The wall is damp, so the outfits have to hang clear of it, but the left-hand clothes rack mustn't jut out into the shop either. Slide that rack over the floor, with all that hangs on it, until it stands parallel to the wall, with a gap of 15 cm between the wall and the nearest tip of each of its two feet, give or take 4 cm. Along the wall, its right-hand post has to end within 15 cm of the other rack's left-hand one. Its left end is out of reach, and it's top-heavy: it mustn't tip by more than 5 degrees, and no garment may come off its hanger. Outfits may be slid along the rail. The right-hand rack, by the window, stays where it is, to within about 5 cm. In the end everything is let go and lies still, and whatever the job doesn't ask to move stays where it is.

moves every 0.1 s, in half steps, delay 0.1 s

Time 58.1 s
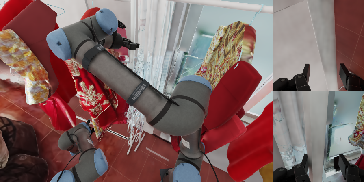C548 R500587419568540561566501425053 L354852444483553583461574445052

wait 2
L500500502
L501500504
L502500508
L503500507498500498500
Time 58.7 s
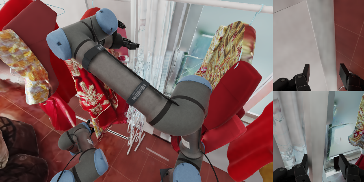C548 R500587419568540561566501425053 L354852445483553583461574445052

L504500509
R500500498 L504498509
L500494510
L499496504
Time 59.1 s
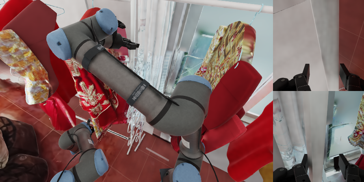C548 R500587419568540561566501425053 L355852446484554583461573444052

L498496502
L498494502
L499494504
L499494504
L499496504
R502500498
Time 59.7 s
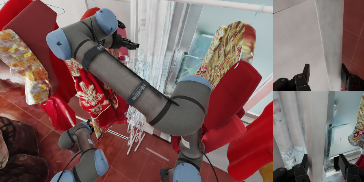C548 R500587419568540561566501425053 L355852446483554582461573444052

L500498502
L501496504
L501496504
L501496504
L501496504
L501496504
R502500498 L501496504
L501496506
L501496506
R501500496 L501496506
R500500500 L500500500
L500500500
hold
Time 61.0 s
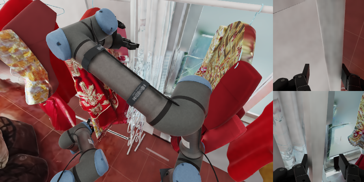C548 R500587419568540561566501425053 L355852447484554583461573444052

hold
hold
hold
L502502498
L499504496
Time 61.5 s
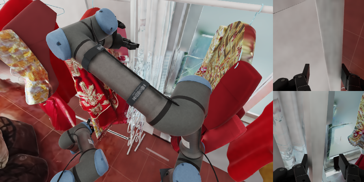C548 R500587419568540561566501425053 L355852446483554583461574445052

L501504494498506509500
L502502491497510517500
R500500500 L505500493497508515500
L500498500499504506500
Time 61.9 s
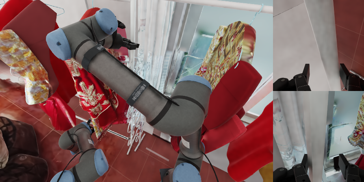C548 R500587419568540561566501425053 L356852446483553583453570446052

R500500498
L498500502
L498500500
L498498500
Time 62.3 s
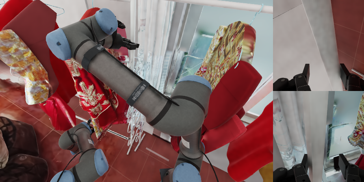C548 R500587419568540561566501425053 L356852446484553583453570446052

hold
L498498502
R502500498
L499498504
L501496504
L501496504
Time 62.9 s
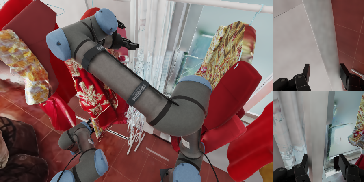C548 R499587419568540561566501425053 L356852446484554583453570446052

L501494504
L501494504
L501494504
L501494506
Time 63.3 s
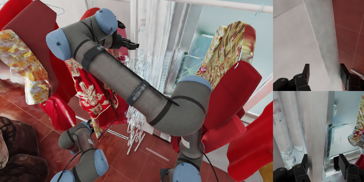C548 R499587419568540561566501425053 L356852446484554583453570445052

L501494506
R502500498 L501494506
L501494506
R501500496 L501494506
R501500496 L501494506
R501500496 L501494506
L502494508
L502494508
L502494508
R502500498 L501494506
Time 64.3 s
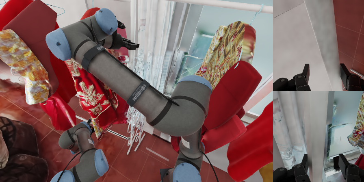C548 R500587418568540561566501425053 L356852446484554583453570445053

L499494506
L499494506
L499494506
R502500498 L499494506
L499494506
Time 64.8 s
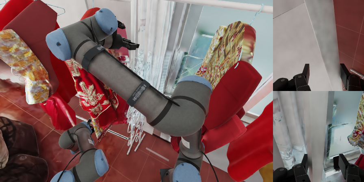C548 R500587418568540561566501425053 L356852447484554583453570445053

L499494506
R502498498 L499494504
L499494506
R502498498500502500500 L501494506
L501494506
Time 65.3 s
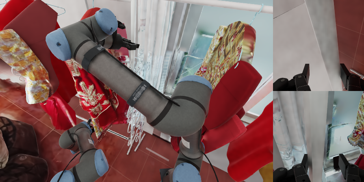C548 R500587418569540561566500425053 L356852447484554583453570445053

R502500498 L499494504
L499496504
L499496506502502502500
L499496506
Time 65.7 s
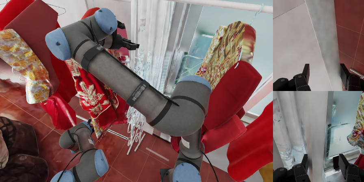C548 R500587418569540560566501425053 L357852447484554583453570446053

L501496506
L501494504
L501496504
R502500498 L501496504
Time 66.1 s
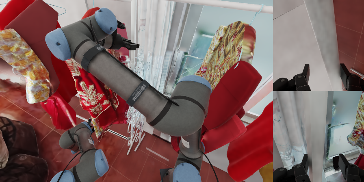C548 R500587418569540560566501425053 L357852448484554583453570446053

L501496504
L501496504
L501496504
R502500498500502500500 L501496506
L501496506
L501496506500502500500
L499496504
L499496504
L499496504
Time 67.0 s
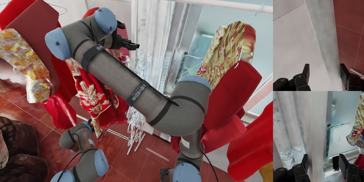C548 R500587417569540560565501424053 L357852448485554583452570446053

R502500500 L501496504
L501496504
L501496506
L501496506
L501496506
R502500498500502500500 L501496506
L501496506
L501496506
L501496504
L501496504502502502500
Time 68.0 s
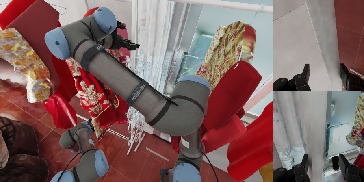C548 R500587417570540560565501424053 L357852449485554583453570446053

L501496504
R502500500 L501496504
L501496504
L501496506
L501496506
L501496506
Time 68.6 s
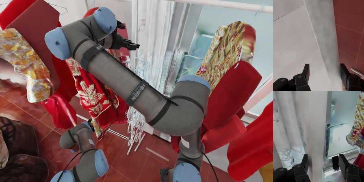C548 R500587417570540560565501424053 L357852449485553583452570447053

R502500498500502500500 L501496506
L501496506
L501496506
L501496504
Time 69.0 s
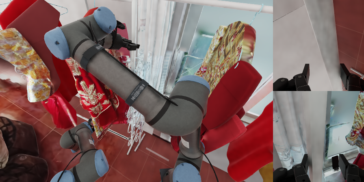C548 R500587417570540559564501423053 L358852450485553583452570447053

L501496504500502500500
L501496504
R502500500 L501496504
L501496504
L501496504
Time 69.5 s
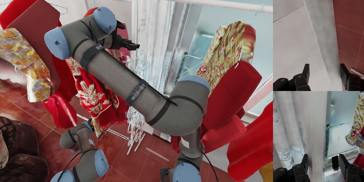C548 R500587417570540559564501423053 L358852450486554583452569447053

L501496504
L501496504
L501496504
L501496504
L501496504
L501496504
L501496504
L501496504
L501496504
L501496504
L501496504
L501496504
L501496504
L501496506
L501496506
L503496506
R502500498 L503496506
R502500498500502500500 L503496506
L503496506
L503496506
L501496506
R502500500 L501496506
L501496506
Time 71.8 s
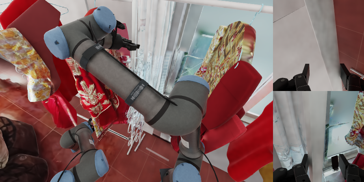C548 R500586417570540559564501423053 L358852450486554583452570447053

L501496506
L501496506
L501496506
R502500500500502500500 L501496506500502500500
L501496506
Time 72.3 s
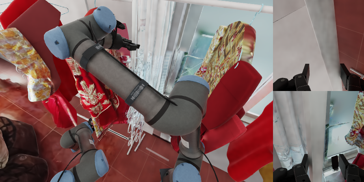C548 R501587417570540559564501423053 L358852451486554583452570447053

R502500498 L503496506
L501496504
L501496506
L501496506
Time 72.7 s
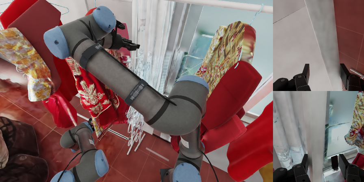C548 R501586417571540558563501423053 L358852451487554583451569447053

L501496506
L501496504
R502500498 L501494506502502502500
L501494506
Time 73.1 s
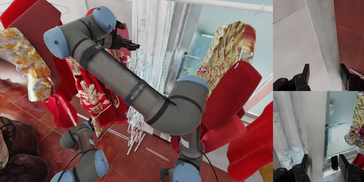C548 R501586417571540558563501423053 L358852451487554583451569447053

L503496506
R502500500498502500500 L501496504
L501496506
L501496506
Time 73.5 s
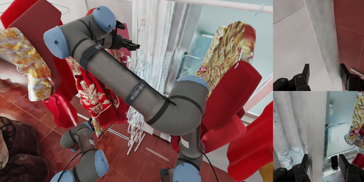C548 R501586416571541558563501422053 L359852451487554583451570448053

R502500500 L501494506
L501494504
L501496504
R502500498 L501496506
L501496506
L503496506
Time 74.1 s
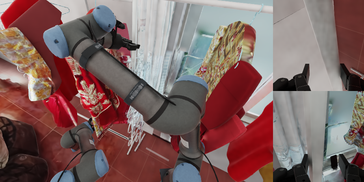C548 R501586416571541558563501422053 L359852452487554583451570448053

L503496504
L501496506500502500500
R502500498500502500500 L503496506
L503496506
L501494506
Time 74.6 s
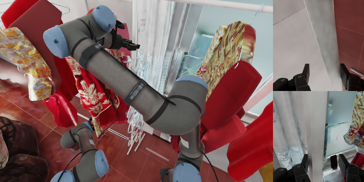C548 R501586416571540557562501422053 L359852452488554583450569448053

L501496504
L501496504
L501496506
R502500500 L501496506
L501496506
L501496504
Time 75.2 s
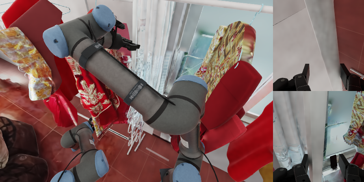C548 R501586416571540557562501422053 L359852453488554583451569448053

L501496506
L501496506
R502500500500502500500 L501496506
R502500498 L501496506502502500500
L503496506
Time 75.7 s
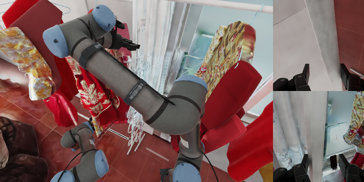C548 R501586416572540557562501422053 L359852453488554583451569448053

L501496504
R502500500 L500496502
L501496504
L501496504
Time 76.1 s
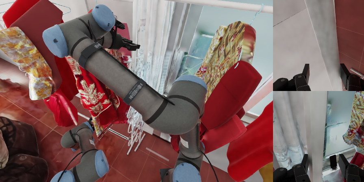C548 R501586416572540557562501421053 L360851453488554584451570448053

L501496504
R502500500 L501496504
R504500497 L503496506
L503496506500502502500
R504500497500502500500 L503496506
L501496504
L501496504
L501496504
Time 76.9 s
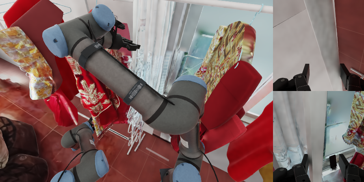C548 R501586416572540557562501421053 L360851454489554584450569449053

L501496504
L501496506
L501496506
L501496506
L499496504
L501496504
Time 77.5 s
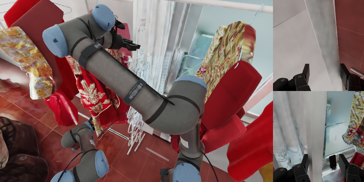C548 R501586416572540557561501421053 L360851454489554584450569448053

R502500500500502500500 L501496504
L501496504502502500500
L501496504
L501496506
L499498504
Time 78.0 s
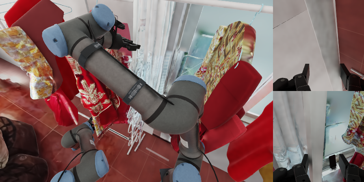C548 R501586416572540556561501421053 L361851455490554584450570449053

L499498504
L498498502
R502500498 L500498502
L500498502
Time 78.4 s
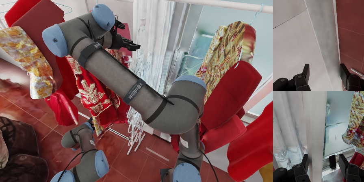C548 R501586416572540556561501421053 L361851455490553584450570449053

L501498504
R502500500500502500500 L501498504
hold
hold
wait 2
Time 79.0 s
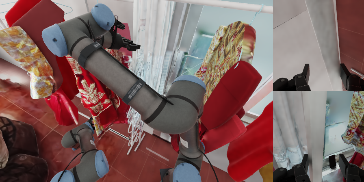C548 R502586416573540556561501420053 L361851455490553584450570449053

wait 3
R502500500
L500498502500502500500
L501498504
L501498504
L501498504
R502500498 L501498504
L501498504
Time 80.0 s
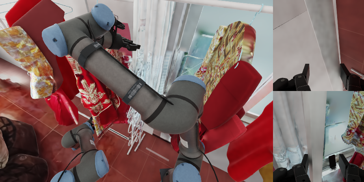C548 R502586416573540556561501420053 L361851455490553584449570450053

R502500498500502498500 L501498504
L500498502
L500498502
L500498502
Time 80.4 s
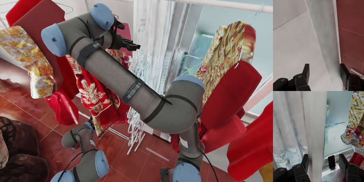C548 R502586415573540555560501420053 L361851456490553584449570450053

L501498504
R502500498 L501498504
L501498504
hold
L500498502500502502500
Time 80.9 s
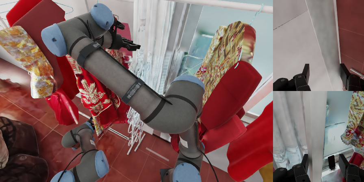C548 R502586415573540555560501420053 L361851456490554584449570450053

R502500500500502500500
R502500498 L501498504
R502500498 L501498504
R502500500 L501498504
R502500500
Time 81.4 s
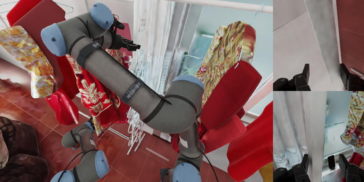C548 R502586415573540555560501420053 L362851457491554584448570450053

hold
R502500500 L500498502
hold
R502500500 L501498504
R504500497 L501498504
R504500497500502500500 L501498504
hold
L500498502
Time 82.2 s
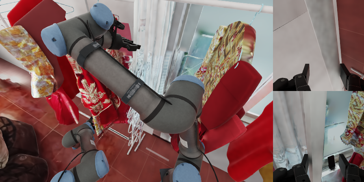C548 R502586415574540555559501419053 L362851457491553584448570450053

hold
L500500502
L500500502500502500500
hold
hold
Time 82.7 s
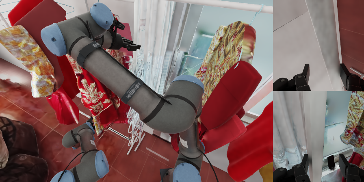C548 R502586415574540555559501419053 L362851457491553584448570451053

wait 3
R502502502 L500502500
L500504498
R503502506 L498504492
R503500507 L497506486
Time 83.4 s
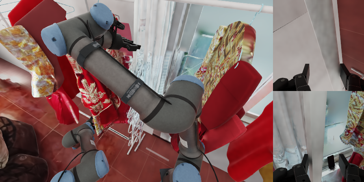C548 R502586415574540555559501419053 L362851458492553584448570451053

R504500509 L497500476501498496500
R502502510 L500500469503498493500
R502502510 L501498453504496489500
R502502512 L503498442506496487500
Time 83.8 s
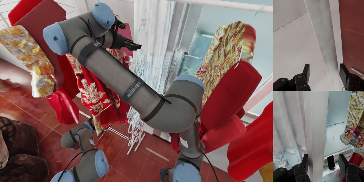C548 R503586416574540554559501419053 L362849454493551586450572453052

R500502512 L500504427509494482535
R500504512 L500510418510494480535
R498504511 L499524413510492478534
R500502510 L501534410510492478520
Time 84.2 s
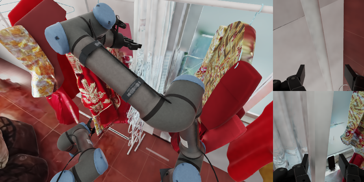C548 R504587418574540554559501419053 L361849441495545589460581457081

R496502511 L499542413510492478506
R492502510 L499546413512494477500
R480502500498496502500 L499546423510494480500
R474500491496490503500 L501544431509494482500
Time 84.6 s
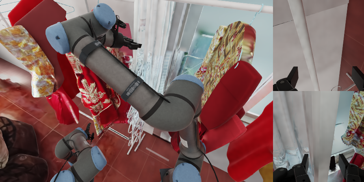C548 R503587419574540554559501419053 L361854427497538592472588462087

R462500475494482503500 L501538445505496485500
R461498465494476503500 L501534453506496487500
R463496444495470505500 L501526465504496489500
R470494430493466505500 L503524473500496492500
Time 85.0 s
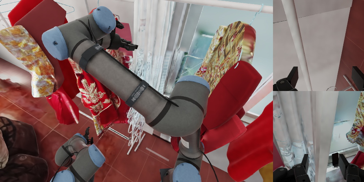C548 R496587413565544562569500428053 L360859419497534594480592466087

R486494419493462505535 L505516483
R498492417493462505535 L504514489
R512494424493466505534 L505510493
R516492434495470505521 L503510493
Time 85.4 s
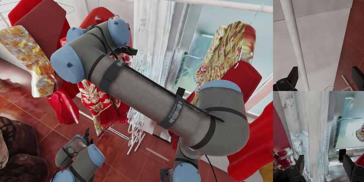C548 R495585398547549573584499446079 L360860418497534594481592466087

R517496450494476503509 L505510493
R516496456496478503500 L503510493
R513498471496486503500 L505508495
R510498478498490502500 L502506498
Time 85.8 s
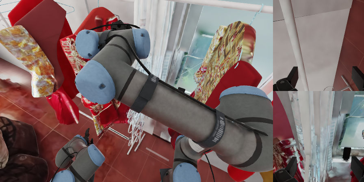C548 R499585390536552578591500458088 L360861417497535594482592465087

R502498491 L502502498
hold
hold
hold
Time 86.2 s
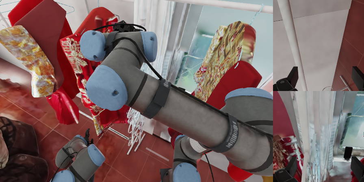C548 R499585389534553578592500460088 L361861417497535594482592465087

hold
hold
hold
hold
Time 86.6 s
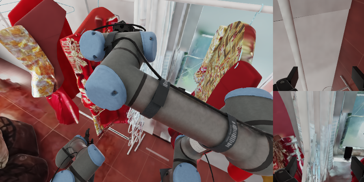C548 R499585389534553578592500460088 L361861417497535594482592465087

hold
hold
hold
hold
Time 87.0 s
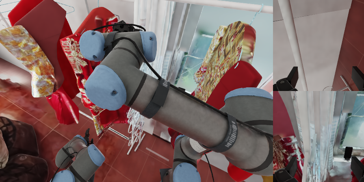C548 R499585389534553578592500460088 L361861417497535594482592465087

hold
hold
hold
hold
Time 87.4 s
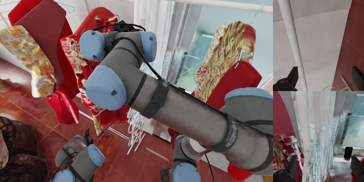C548 R499585389534553578592500460088 L361861417497535594482592465087

done
